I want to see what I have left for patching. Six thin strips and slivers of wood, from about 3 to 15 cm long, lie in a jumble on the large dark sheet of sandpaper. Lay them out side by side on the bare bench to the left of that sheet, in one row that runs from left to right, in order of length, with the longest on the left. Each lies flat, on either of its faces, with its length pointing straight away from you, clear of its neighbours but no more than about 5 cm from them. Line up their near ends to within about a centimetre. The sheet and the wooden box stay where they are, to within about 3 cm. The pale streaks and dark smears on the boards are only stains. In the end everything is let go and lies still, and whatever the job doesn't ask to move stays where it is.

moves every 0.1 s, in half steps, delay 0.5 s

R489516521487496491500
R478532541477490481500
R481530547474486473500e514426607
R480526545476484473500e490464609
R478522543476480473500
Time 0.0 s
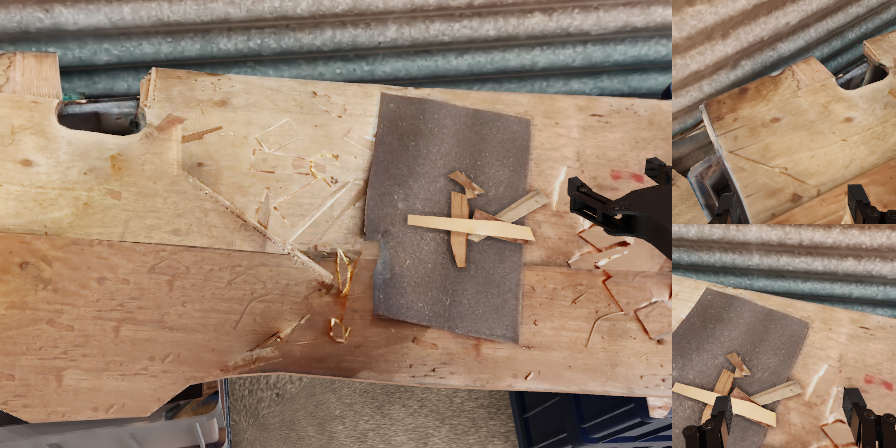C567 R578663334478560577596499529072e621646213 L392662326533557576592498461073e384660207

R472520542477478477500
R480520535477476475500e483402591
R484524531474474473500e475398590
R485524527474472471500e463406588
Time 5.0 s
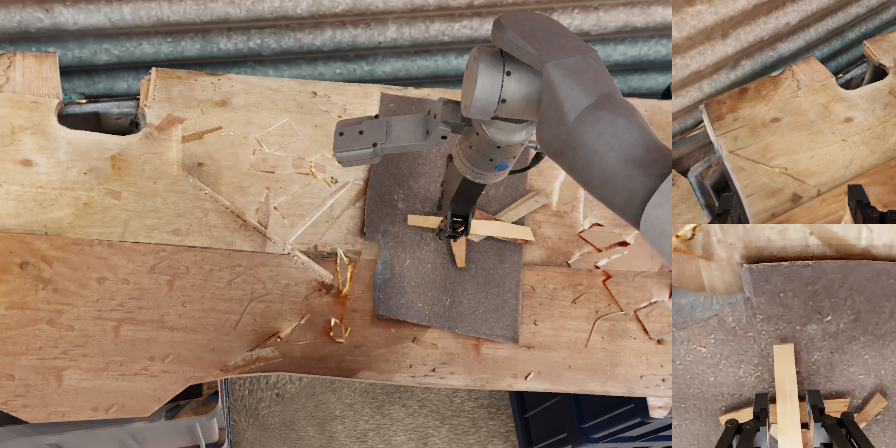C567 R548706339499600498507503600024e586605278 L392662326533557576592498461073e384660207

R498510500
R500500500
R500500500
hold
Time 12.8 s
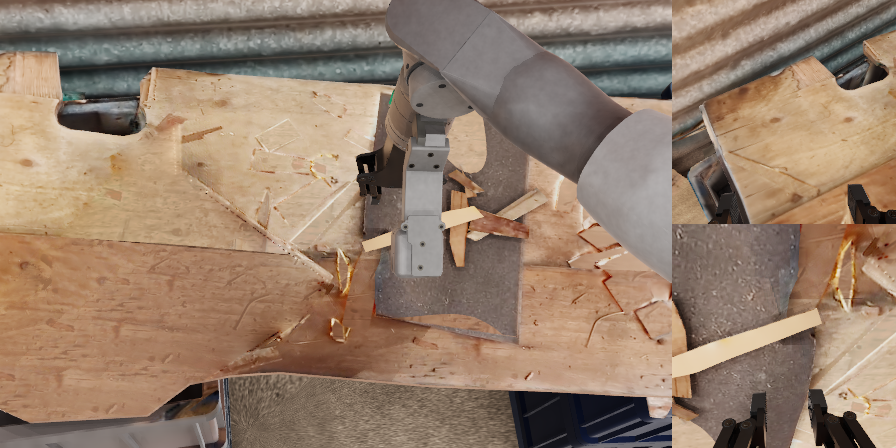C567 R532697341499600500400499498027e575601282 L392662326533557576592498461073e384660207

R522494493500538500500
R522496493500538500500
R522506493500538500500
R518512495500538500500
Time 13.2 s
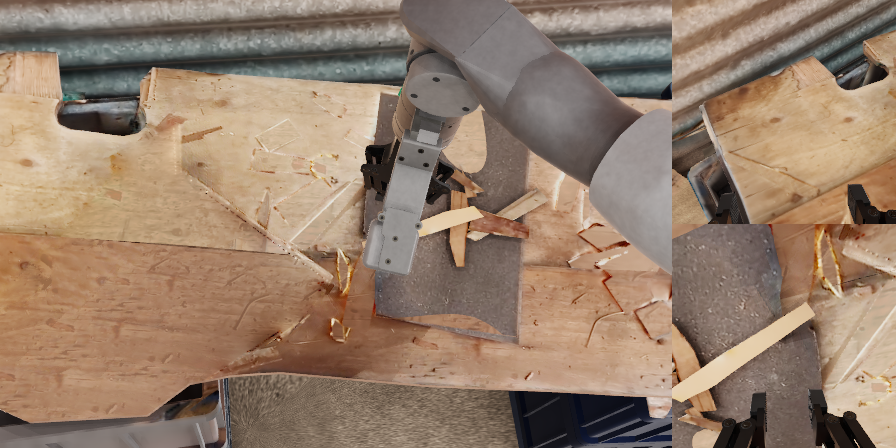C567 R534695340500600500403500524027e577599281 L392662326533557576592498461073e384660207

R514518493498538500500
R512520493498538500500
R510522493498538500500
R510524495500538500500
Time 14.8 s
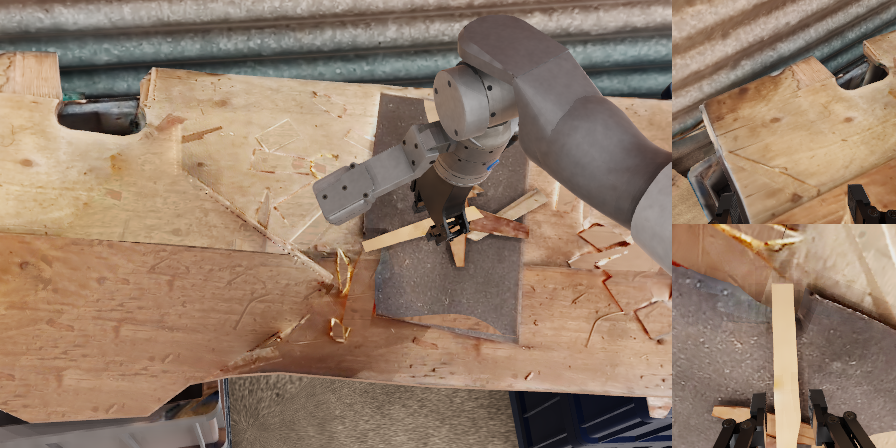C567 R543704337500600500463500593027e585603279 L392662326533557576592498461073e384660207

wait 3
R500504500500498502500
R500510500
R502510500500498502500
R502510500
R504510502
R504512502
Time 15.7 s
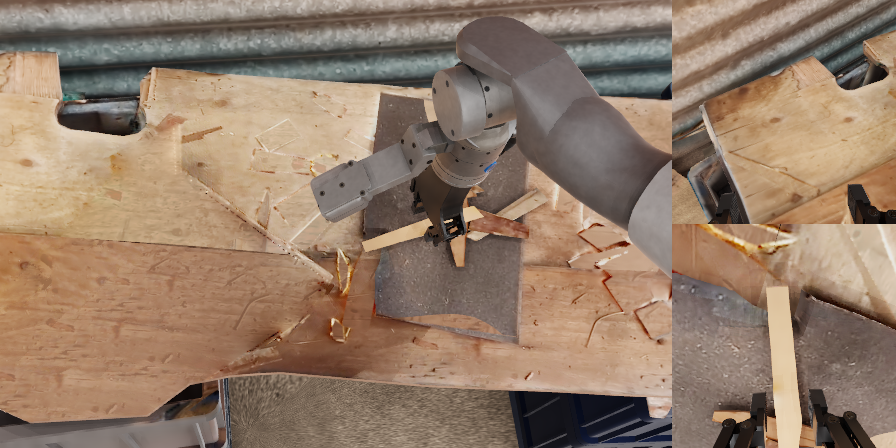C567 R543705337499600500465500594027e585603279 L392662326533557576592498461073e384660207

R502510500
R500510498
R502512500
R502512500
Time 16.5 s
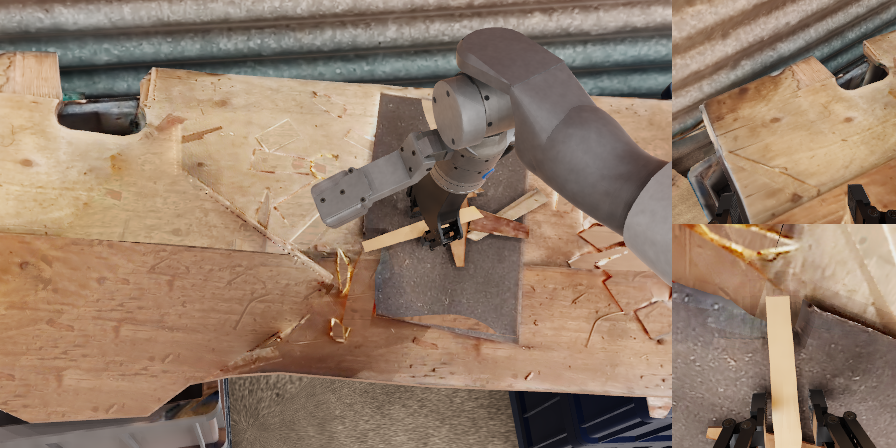C567 R542708337498600500464499593027e585605279 L392662326533557576592498461073e384660207

R502506498500500500495
R502510498500500500495
R502508498500500500494
R502508496498500500494
R502508496498500500494
R504506494498500498494
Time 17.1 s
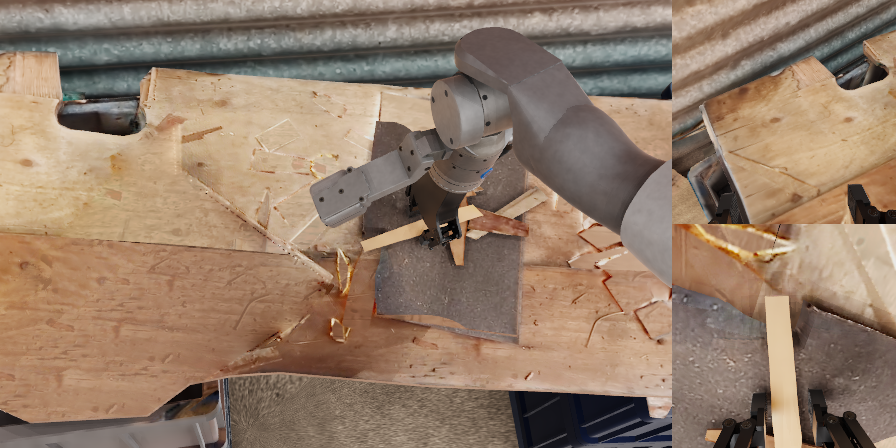C567 R542709338498600500464499593027e584605279 L392662326533557576592498461073e384660207

R504506492
R504506492
R504506492
R504498492498498500507
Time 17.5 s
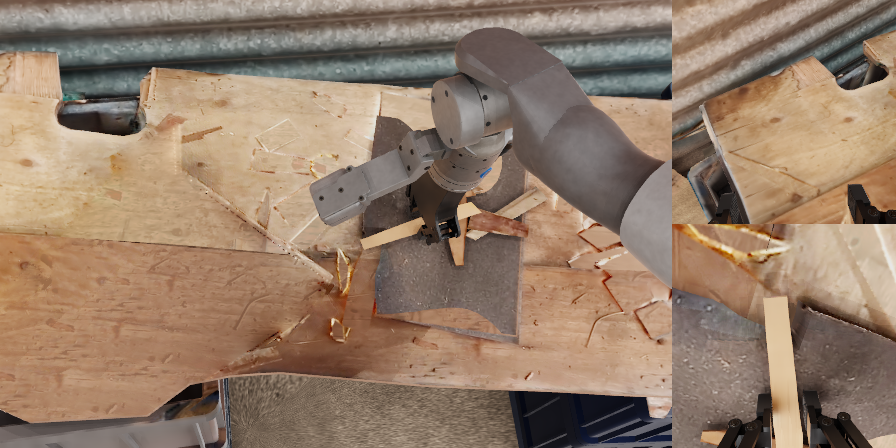C567 R542709339497600501464498593019e584606279 L392662326533557576592498461073e384660207

R504490492
R504472494
R502458500
R500470502
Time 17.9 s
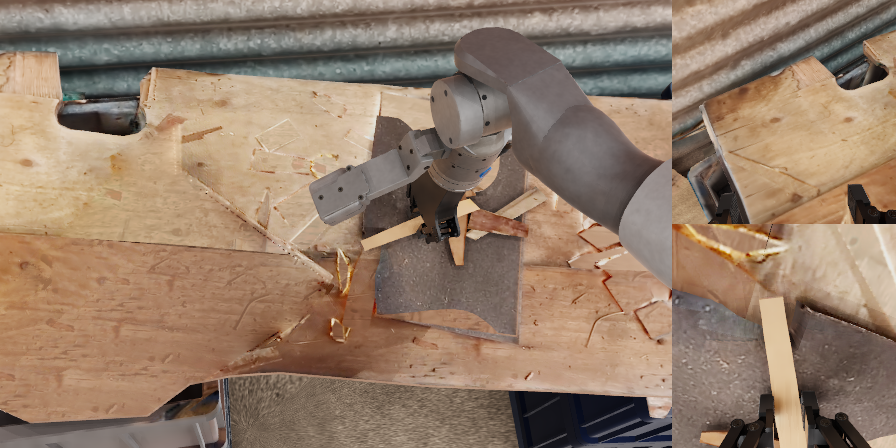C567 R542709339497600501465498594018e584606279 L392662326533557576592498461073e384660207

R500488502
hold
hold
hold
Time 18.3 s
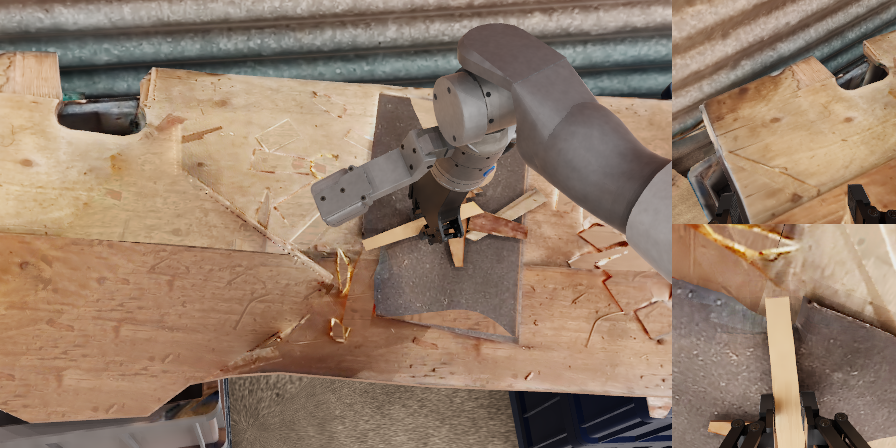C567 R542706337498600500464499593017e585604279 L392662326533557576592498461073e384660207

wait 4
R480494493500488500500
R459488488500474500500
R439486487502468500500
R431488486502468500500
R427492484502466498500
R427494484502466498500
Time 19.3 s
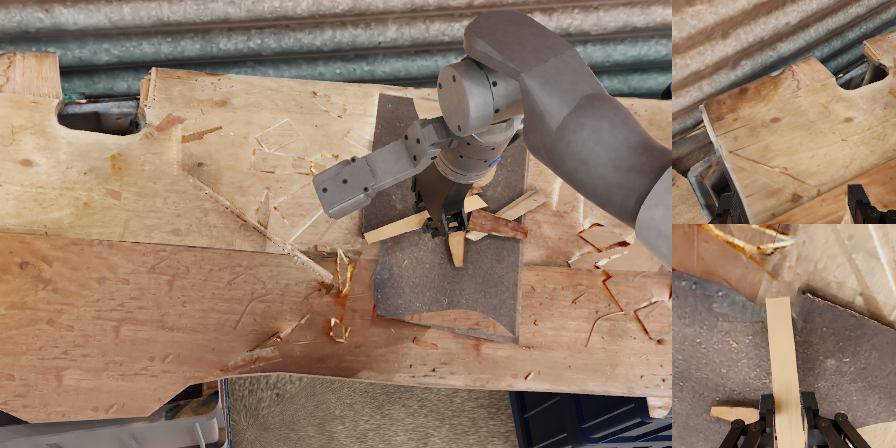C567 R542703337497600500463499593017e585602279 L392662326533557576592498461073e384660207

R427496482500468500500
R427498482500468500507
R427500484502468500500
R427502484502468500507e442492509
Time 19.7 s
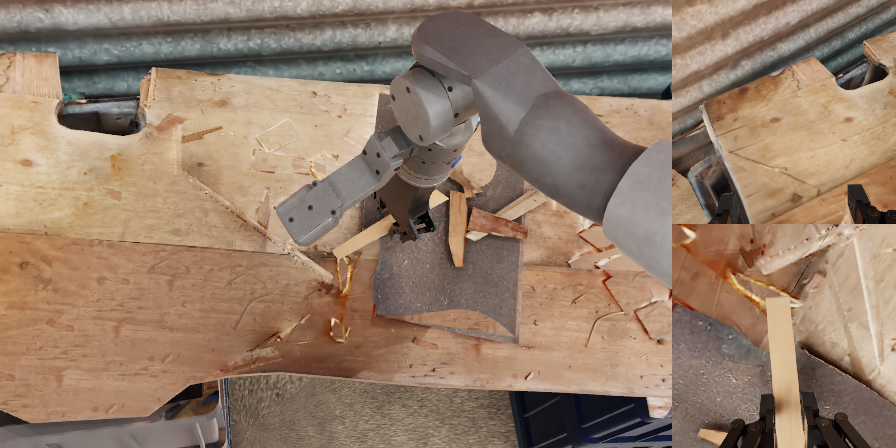C567 R531701335497600500444499583017e580601280 L392662326533557576592498461073e384660207

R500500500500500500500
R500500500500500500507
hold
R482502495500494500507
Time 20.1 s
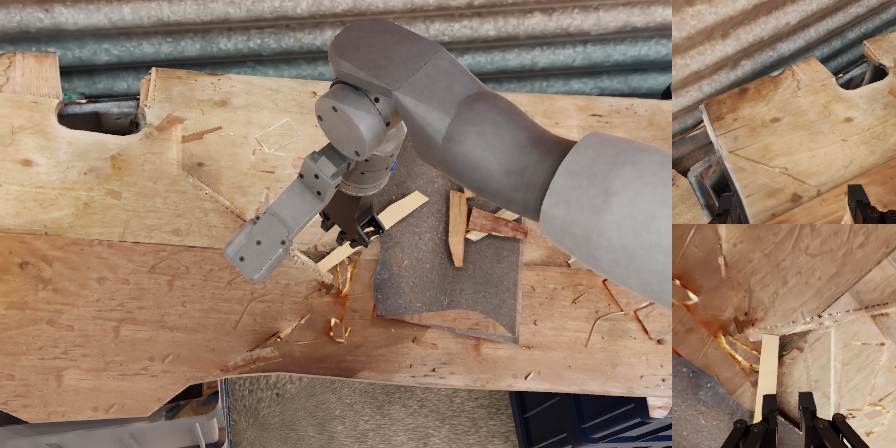C567 R516700331498600499426499568014e572600282 L392662326533557576592498461073e384660207

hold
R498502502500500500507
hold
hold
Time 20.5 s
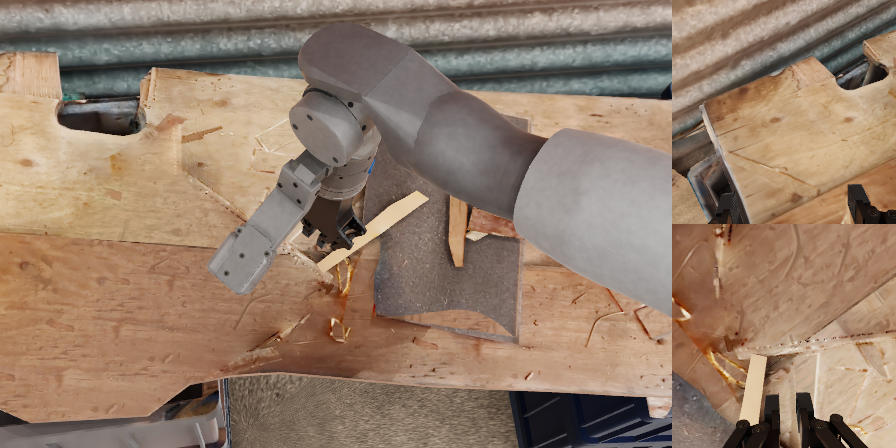C567 R512700330497600499422498562011e568599283 L392662326533557576592498461073e384660207

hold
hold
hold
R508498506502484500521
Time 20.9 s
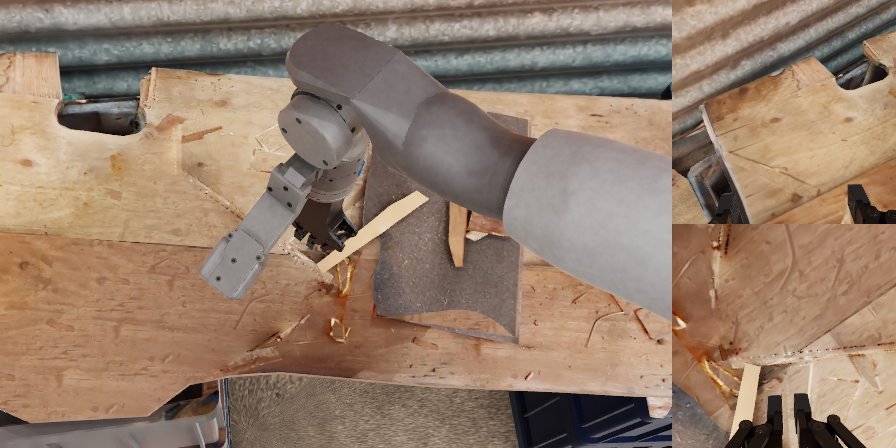C567 R511700329497600499421498561008e567599283 L392662326533557576592498461073e384660207

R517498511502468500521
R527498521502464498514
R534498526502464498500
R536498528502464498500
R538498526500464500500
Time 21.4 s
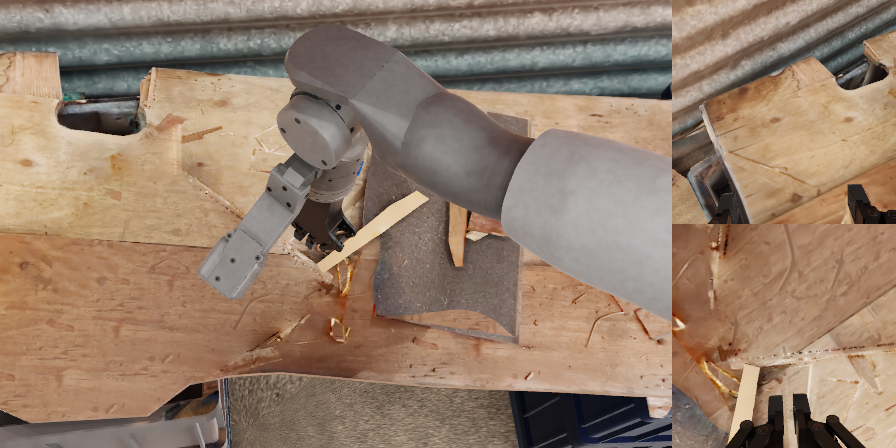C567 R510700329497600499419498559010e567599283 L392662326533557576592498461073e384660207

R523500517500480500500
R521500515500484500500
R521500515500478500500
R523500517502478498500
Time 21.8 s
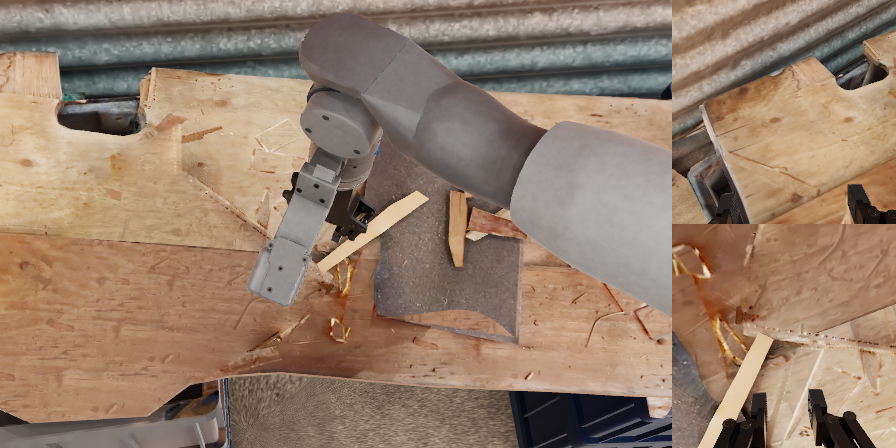C567 R515700333499600500406499535027e567599283 L392662326533557576592498461073e384660207

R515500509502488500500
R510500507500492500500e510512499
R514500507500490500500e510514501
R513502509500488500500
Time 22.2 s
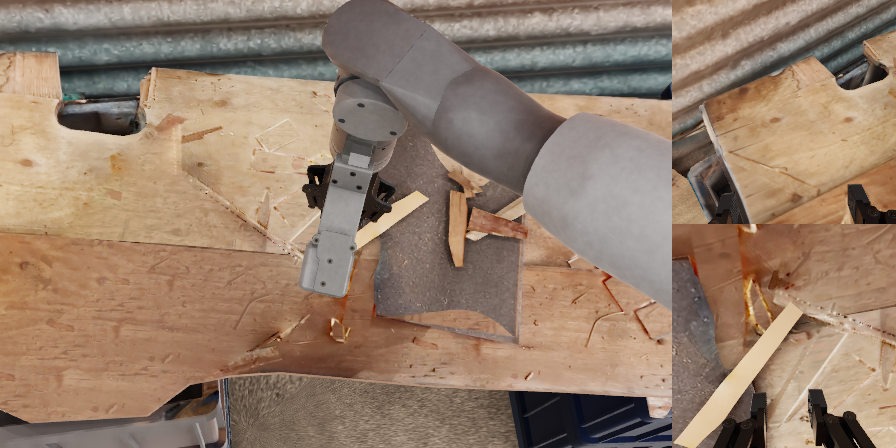C567 R519699336499600499402499519027e568600283 L392662326533557576592498461073e384660207

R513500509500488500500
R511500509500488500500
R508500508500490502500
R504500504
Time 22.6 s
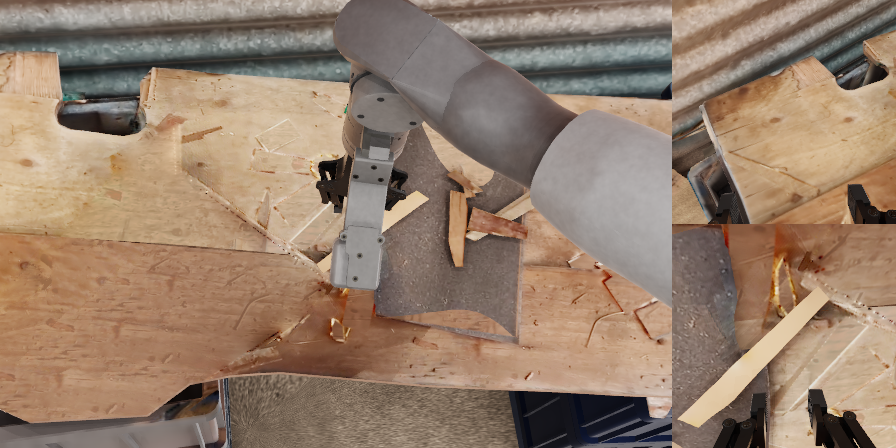C567 R523699339500600500400500506027e569601283 L392662326533557576592498461073e384660207

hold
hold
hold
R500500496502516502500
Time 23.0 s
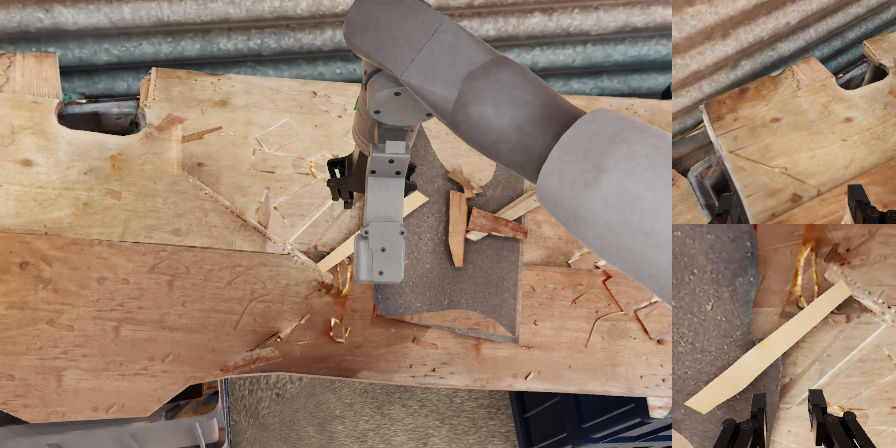C567 R525699340500600500400500497027e570602283 L392662326533557576592498461073e384660207

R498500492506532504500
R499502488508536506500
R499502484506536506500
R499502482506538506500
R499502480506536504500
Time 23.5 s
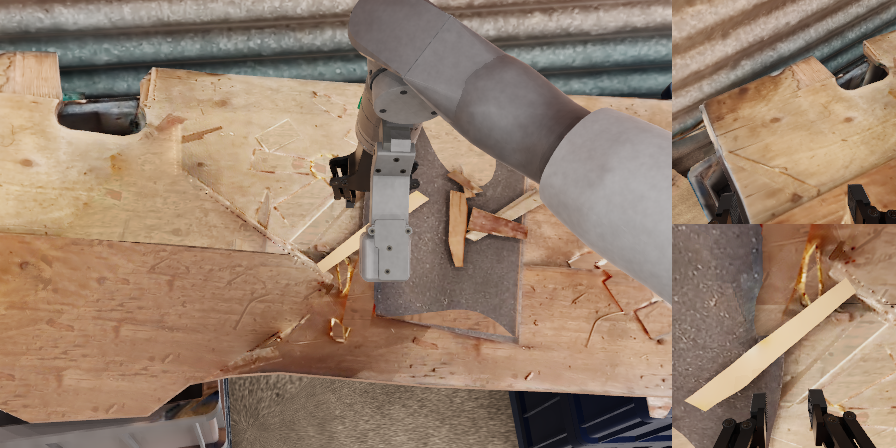C567 R526699341499600501400499498027e571602283 L392662326533557576592498461073e384660207

R497504478506536504500
R495504478506536506500
R495504476506536506500e532508490
R495506478508538506500e530510490
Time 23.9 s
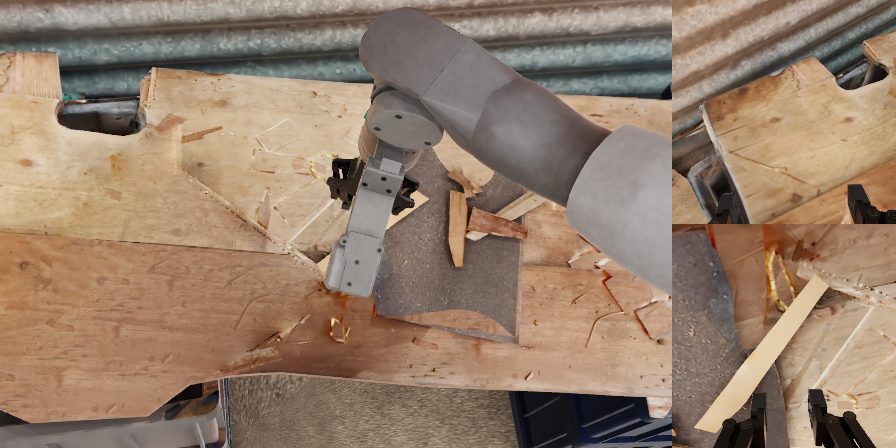C567 R525700339496600507403495525027e576600281 L392662326533557576592498461073e384660207

R493510478506536508500
R493510480504530506500
R497508486504522504500
R495510490502518504500
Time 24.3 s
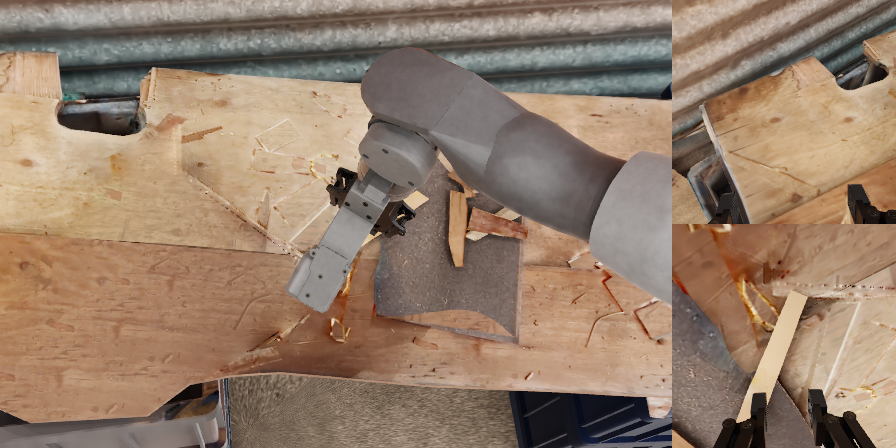C567 R524701335496599513414490550027e581599280 L392662326533557576592498461073e384660207

R498514494502518504500
R498516496504518504500
R498514494502514502500
R498506494500508500500
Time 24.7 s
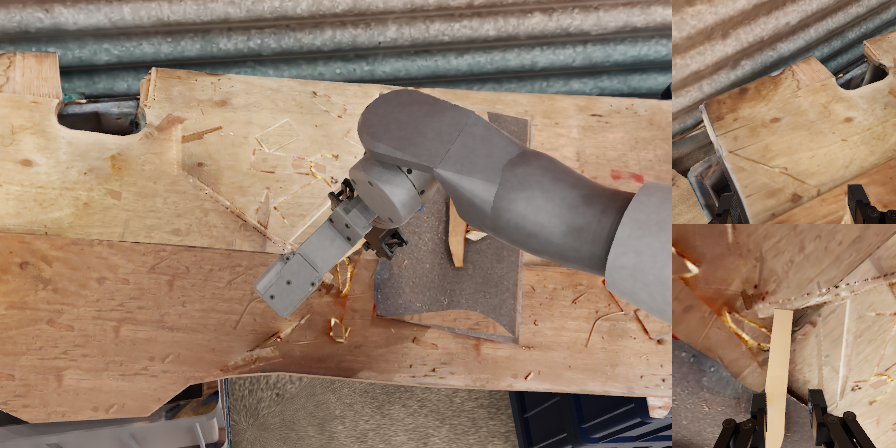C567 R524702333496598520429484568027e585601278 L392662326533557576592498461073e384660207

hold
hold
hold
hold
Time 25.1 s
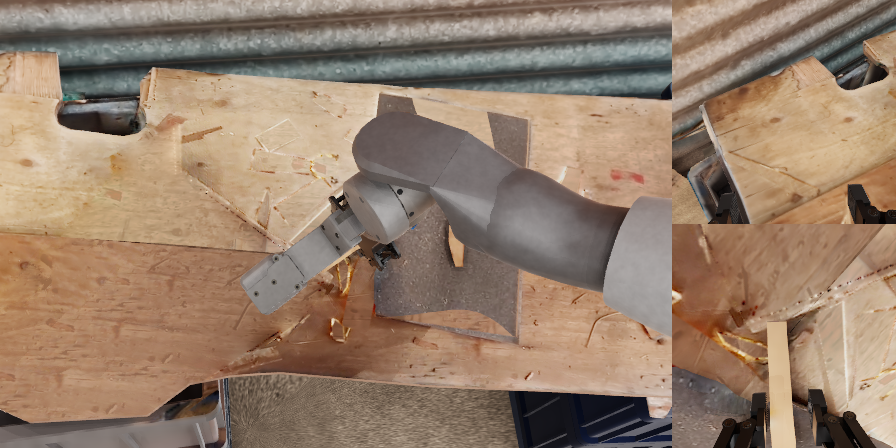C567 R523704332497597523438480576027e585603278 L392662326533557576592498461073e384660207

hold
hold
hold
R500506500500498502500
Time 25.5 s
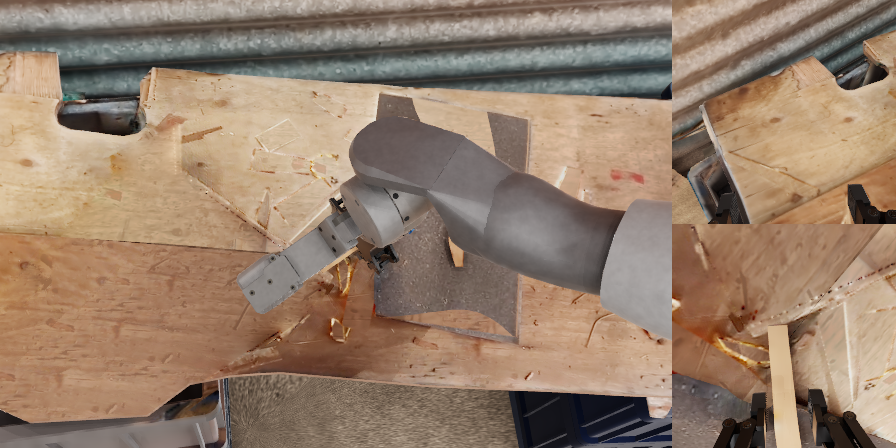C567 R523705332497597523440480578027e585603279 L392662326533557576592498461073e384660207

R502512502
R504512502
R504510504
R504510504
R502512504
R502512504
R502512504
R504512504
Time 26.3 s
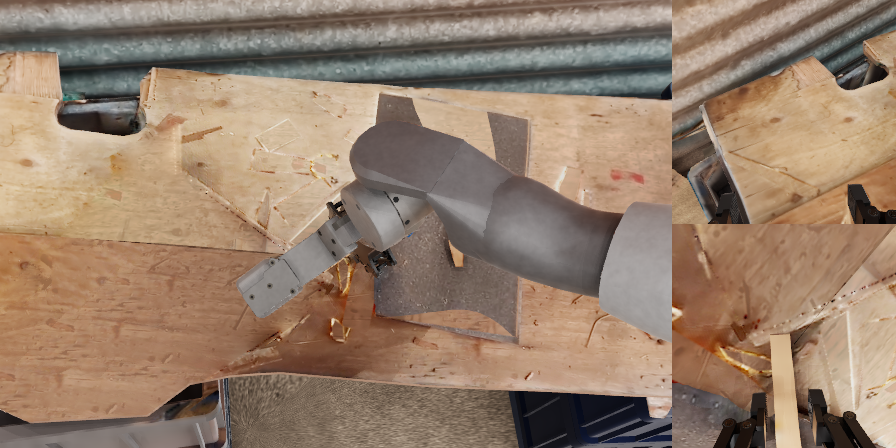C567 R523706331496597523440480577027e585604279 L392662326533557576592498461073e384660207

R504512504
R502512504
R500500500
R500500500
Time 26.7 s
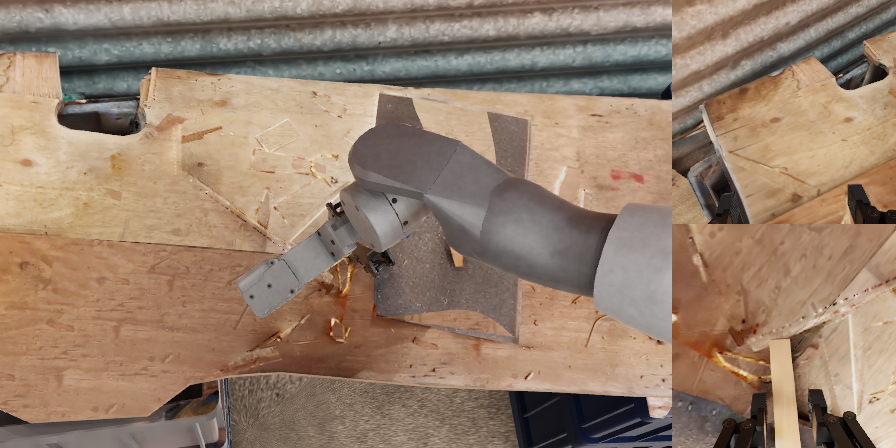C567 R523708332496597523440480577027e585605279 L392662326533557576592498461073e384660207

hold
hold
R502504502500500500495
R502508502500500500495
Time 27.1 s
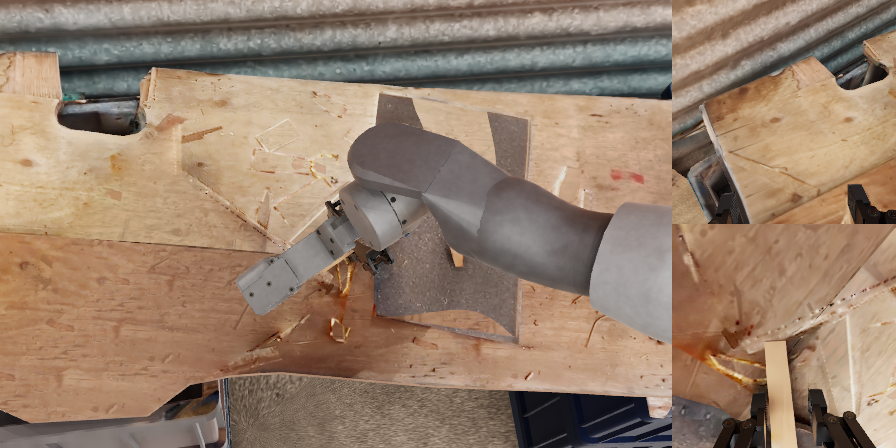C567 R522709333496597523440479577027e584606279 L392662326533557576592498461073e384660207

R502508502500500500494
R502506500500500500494
R502504500500500500494
R502504500500500500494
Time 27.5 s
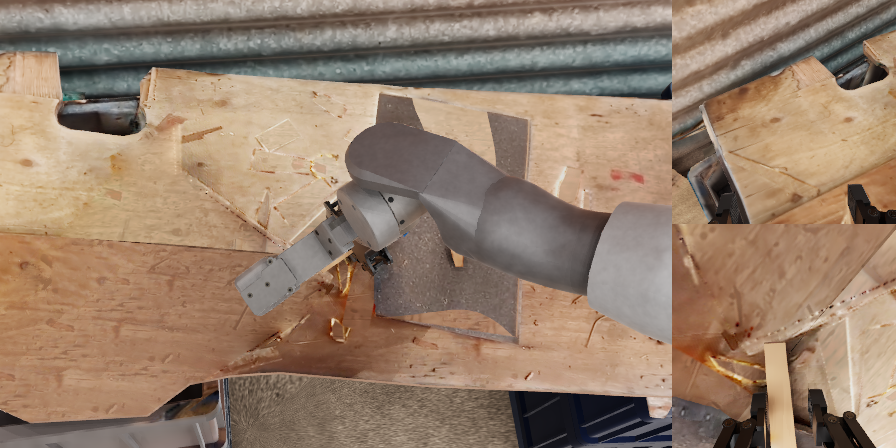C567 R522709333496597523440479577027e584606279 L392662326533557576592498461073e384660207

R502502500500500500495
hold
hold
hold
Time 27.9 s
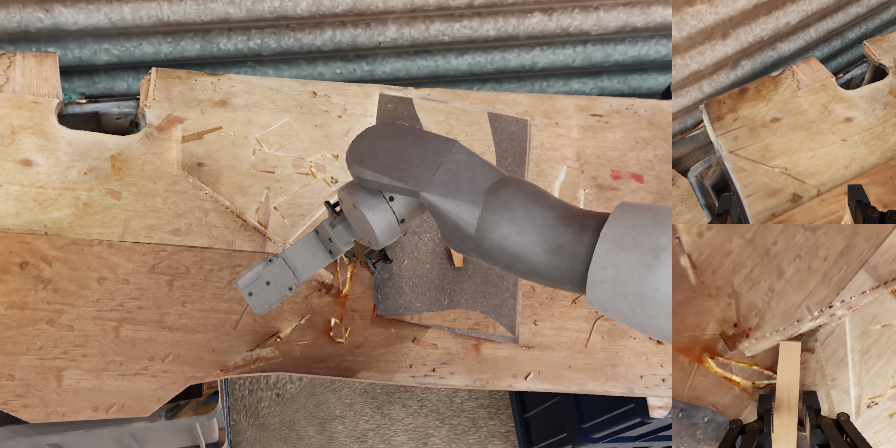C567 R522709333496597523440479577018e584606280 L392662326533557576592498461073e384660207

R502494500
R502486500
R500468500500500500495
R498454500500500500507
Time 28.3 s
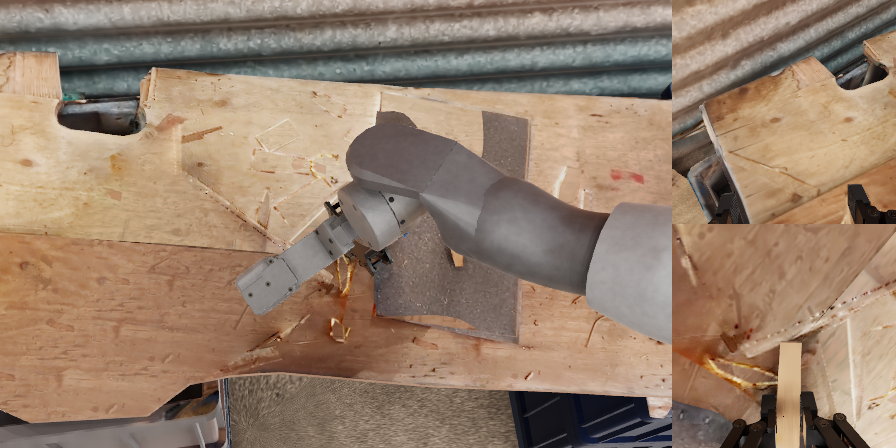C567 R522710333496597523440479577015e584606280 L392662326533557576592498461073e384660207

R496464502
R496484502
R496496498
R496496498
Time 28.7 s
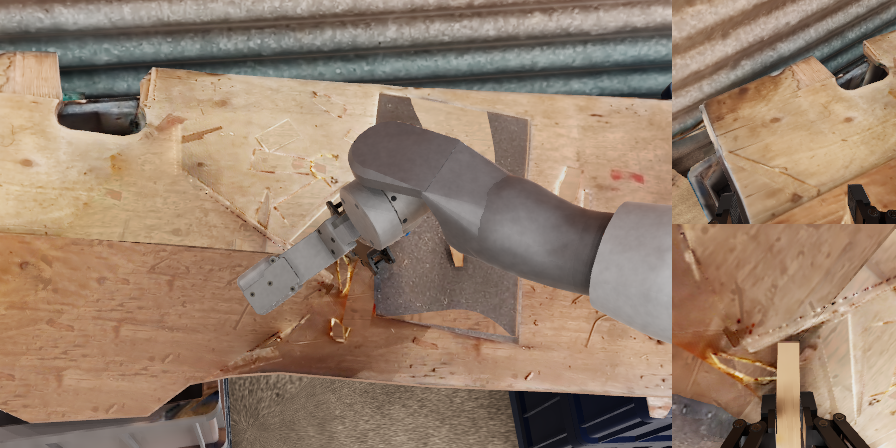C567 R523708333496597523440480577015e585605279 L392662326533557576592498461073e384660207

R496496500
hold
hold
hold
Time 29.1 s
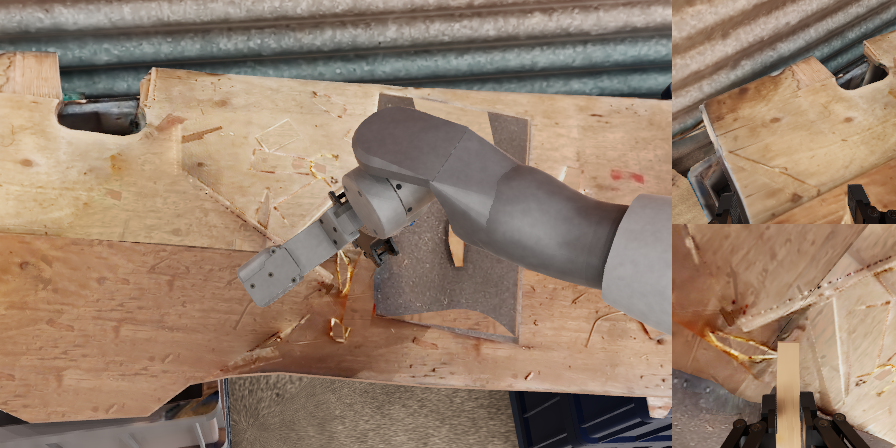C567 R523703333496597523440480577015e585603279 L392662326533557576592498461073e384660207

R482494493498486498500
R463490486496474496500
R449488483496468496500
R441488481494468496500
R437490477494466494500
R437492479496466494500
R437496479496468496500
R437498479494468496500
R437500477494468494500
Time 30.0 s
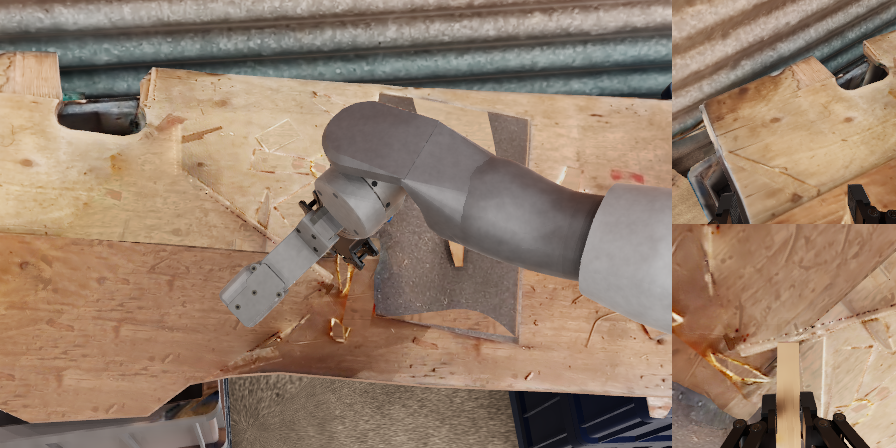C567 R515701329494598518427484566015e580601280 L392662326533557576592498461073e384660207

R437500477494468494500
R435502476494468496500
R435502478494468496500
R437504477494468494500
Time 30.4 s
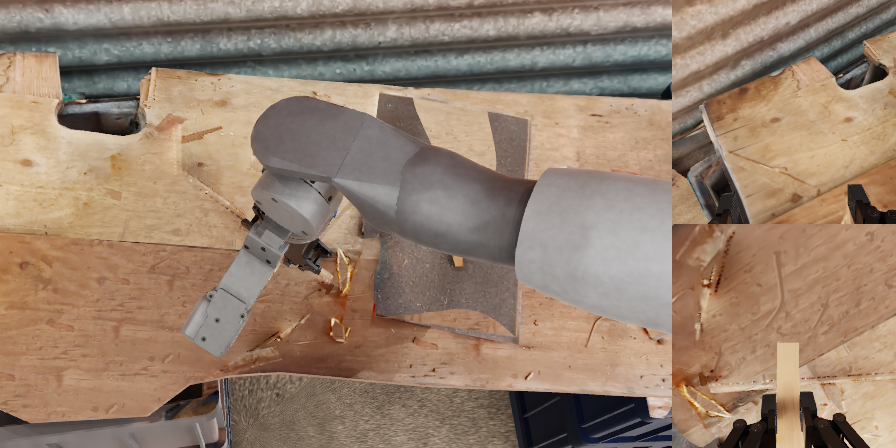C567 R502700325494599512413489547015e570600283 L392662326533557576592498461073e384660207

R437504477496468494500
R461504486498480498500
R467508490496484498500
R467514492496482496500
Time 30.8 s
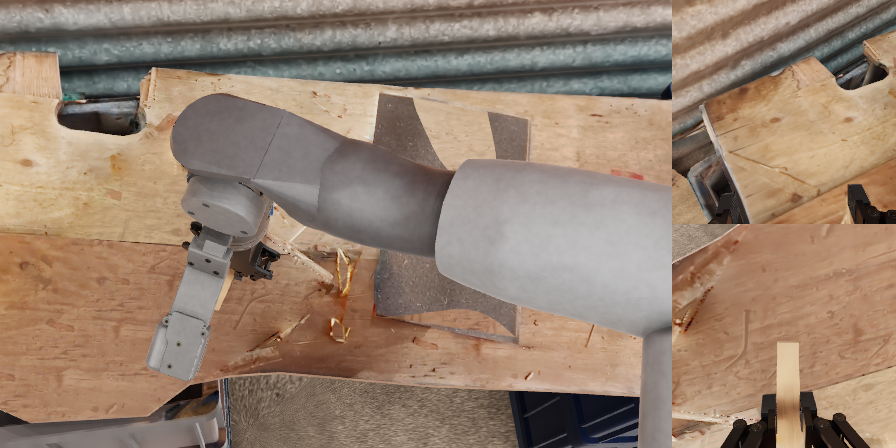C567 R489700319495600506404494526015e559602285 L392662326533557576592498461073e384660207

R461516486496480498500
R477510491498488498500
R490514497500494498500
R494520498500494500500
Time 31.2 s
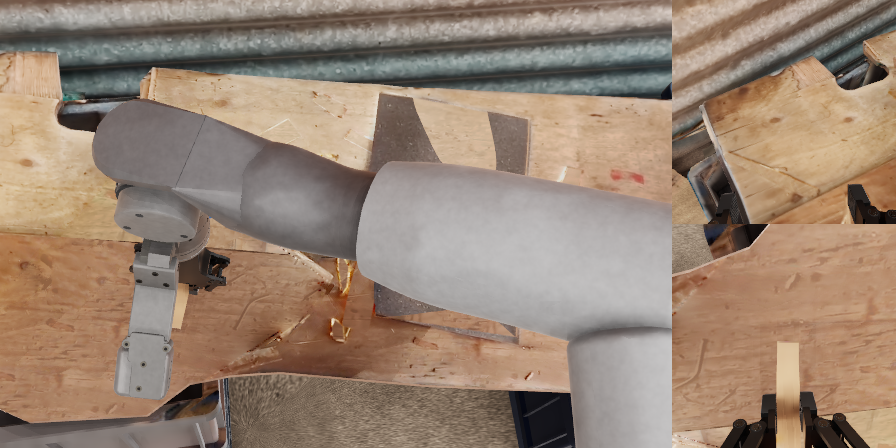C567 R479700316497600502400497508015e548604285 L392662326533557576592498461073e384660207

R494522496498494500500
R496518498
R496516498500496498500
R496516498
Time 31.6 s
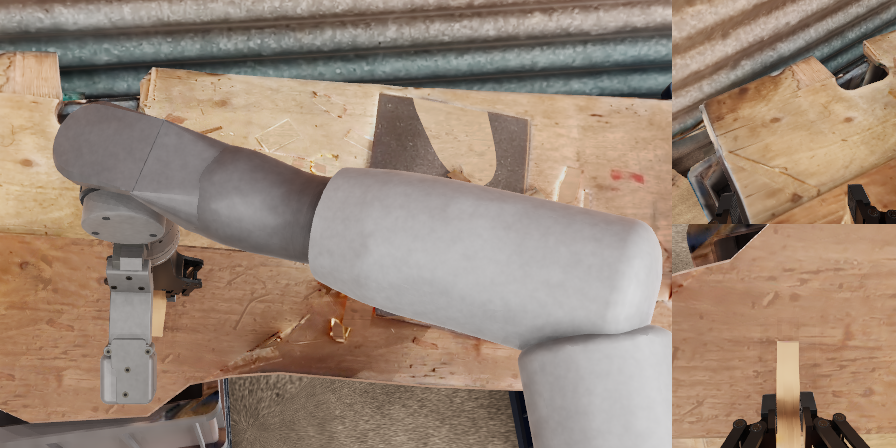C567 R473703314499600500400499497015e542607284 L392662326533557576592498461073e384660207

R496518498500496500500
R498516498498496500500
R500510500498498498514
R500504500500500500511
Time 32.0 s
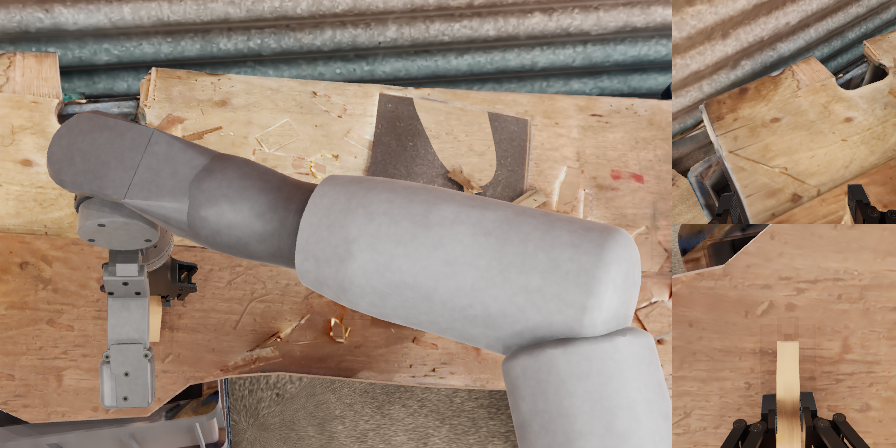C567 R472706313499600499400499494015e540609284 L392662326533557576592498461073e384660207

R500502500500500500508e504510502
Re506510502
hold
hold
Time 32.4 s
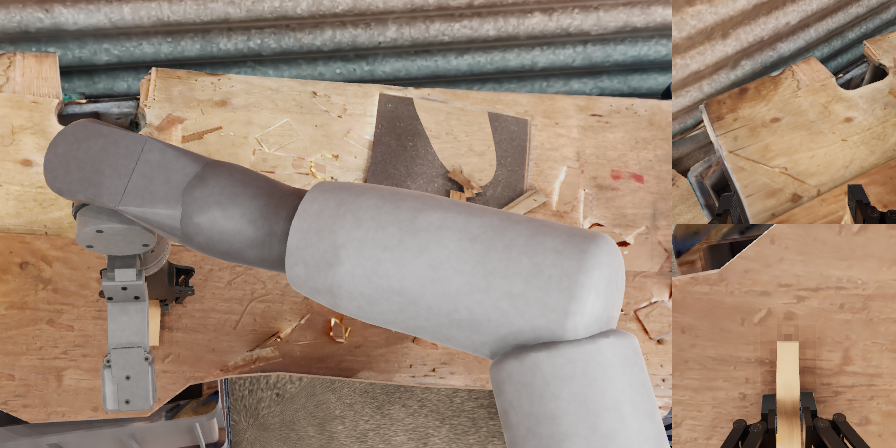C567 R471708313500600498400499491016e538611284 L392662326533557576592498461073e384660207

hold
hold
hold
hold
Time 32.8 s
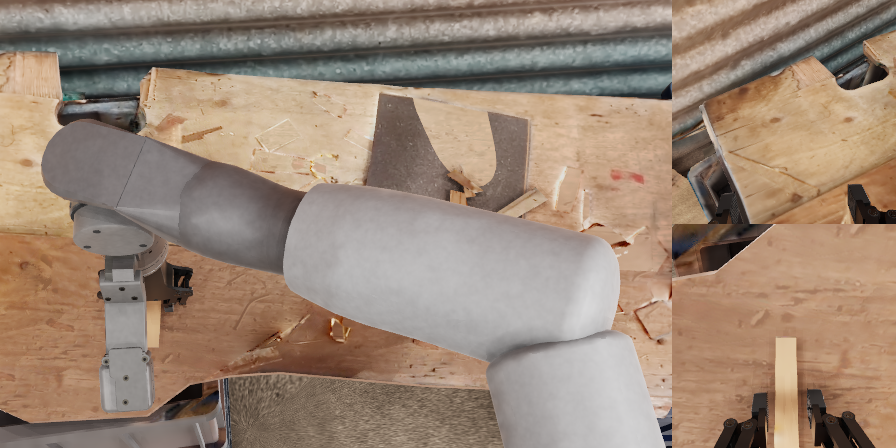C567 R471709313500600498400499491026e538612284 L392662326533557576592498461073e384660207

hold
R508482502
R514466503
R535464508500502502500
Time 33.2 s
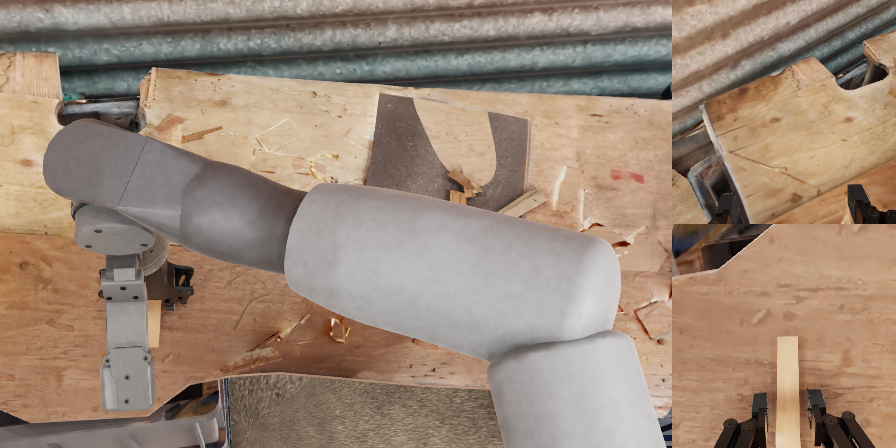C567 R471709313500600498400499491026e538612284 L392662326533557576592498461073e384660207

R553472511500504502500
R565484516
R563492515500504500500
R567498514500504500500
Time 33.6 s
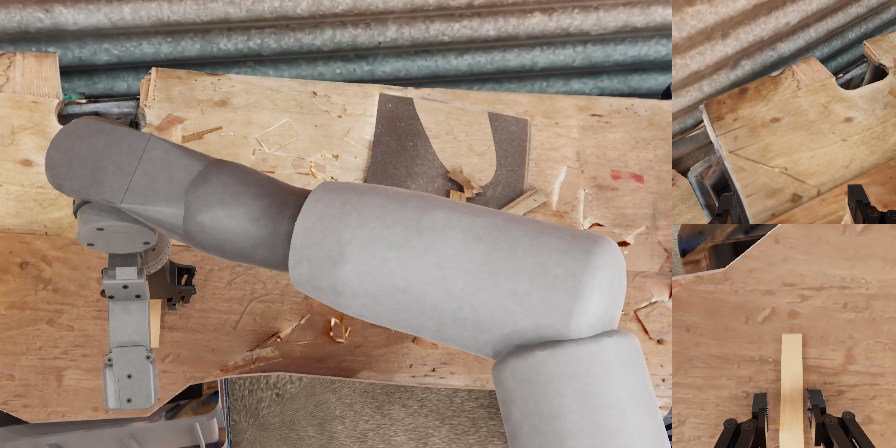C567 R472708313500600498400500491026e539612284 L392662326533557576592498461073e384660207

R567500514500504502500
R567500514500504502500
R567500514500506500500
R567500514
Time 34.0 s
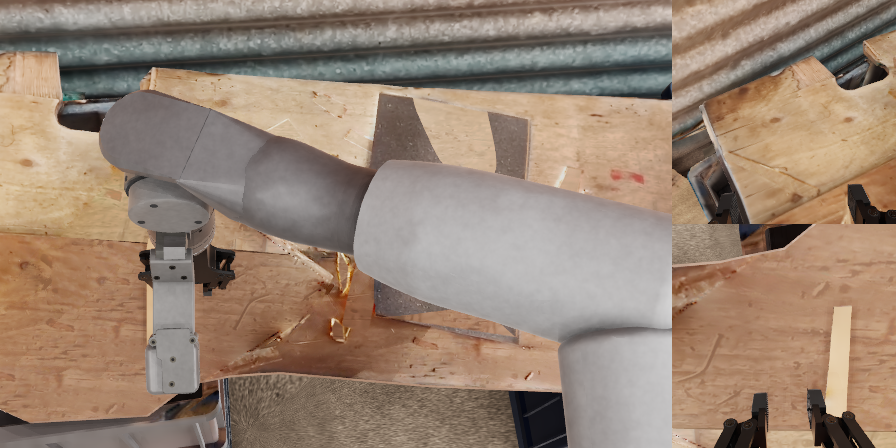C567 R483702316499600498400499494026e550606285 L392662326533557576592498461073e384660207

R567500514500504502500
R567500514e545482489
R567500514500504500500e541484488
R569500516500506500500
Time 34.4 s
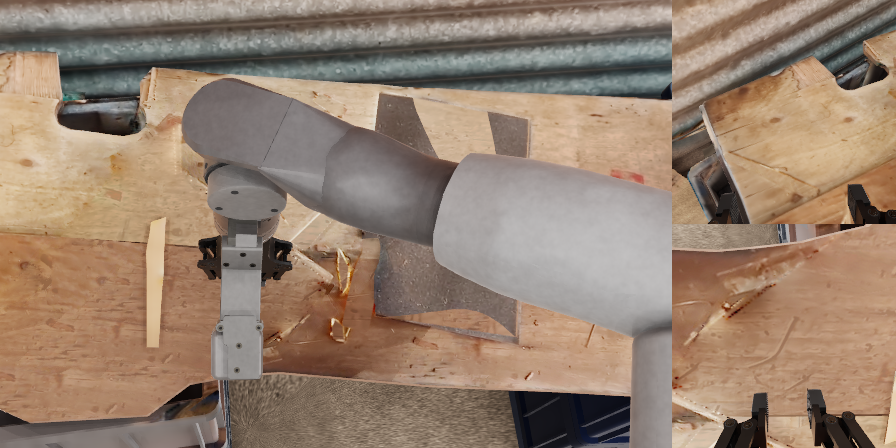C567 R496702319498600498400498497026e561604285 L392662326533557576592498461073e384660207

R567500514
R567500514500504500500
R565500514500506500500
R567500514
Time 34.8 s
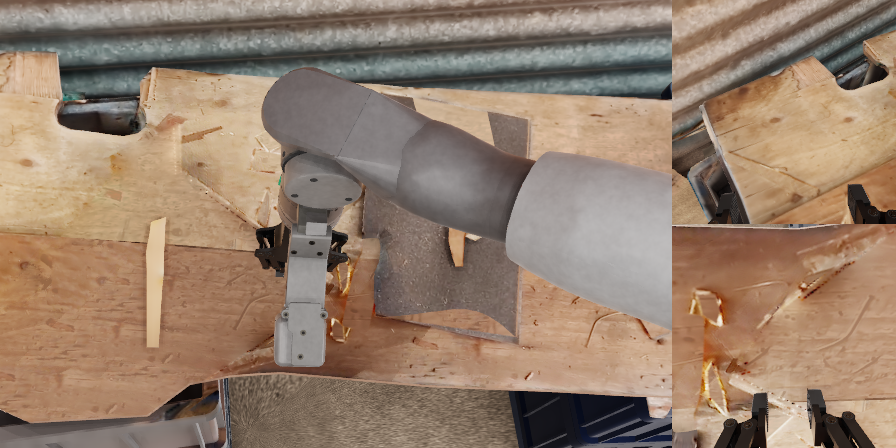C567 R509702322497600498400497499026e571602283 L392662326533557576592498461073e384660207

R567500514500504502500
R567500514500506502500
R567502514500506502500
R539500510
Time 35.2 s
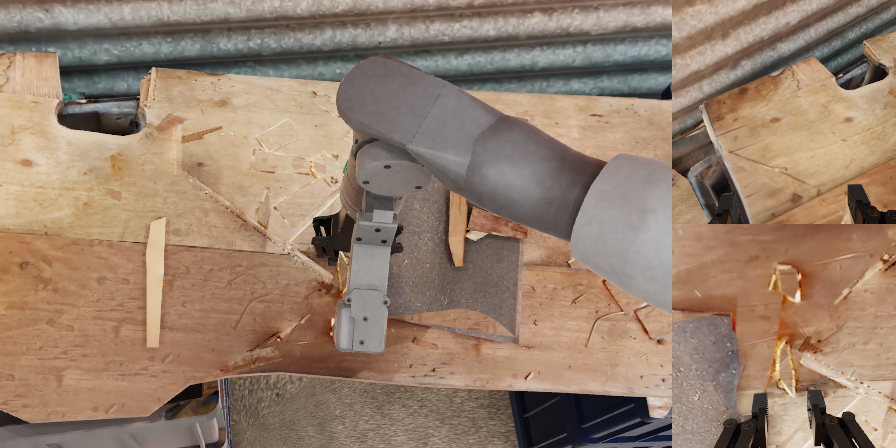C567 R523702325497600498400497503026e580601280 L392662326533557576592498461073e384660207

R535502510
R537504510500502500500e520514491
R543506512e524516491
R520504503
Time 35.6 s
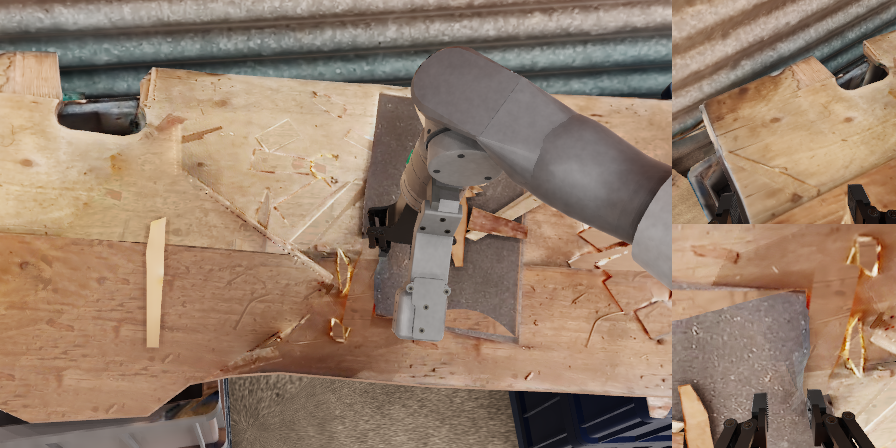C567 R536702328496600498400496506026e587602277 L392662326533557576592498461073e384660207

R516504503498502502500
R516506505
R520508507
R516506503500502500500
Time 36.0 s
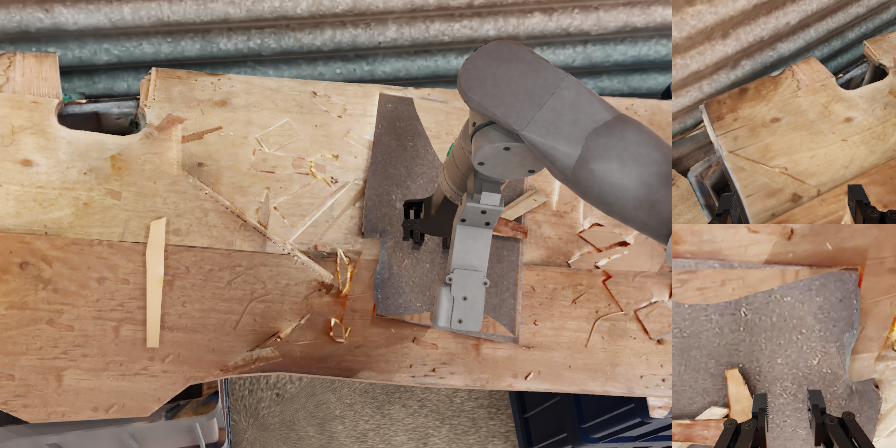C567 R545703330496600499400496508026e591603275 L392662326533557576592498461073e384660207

R514506501
R514506501
R514506501
R512506503
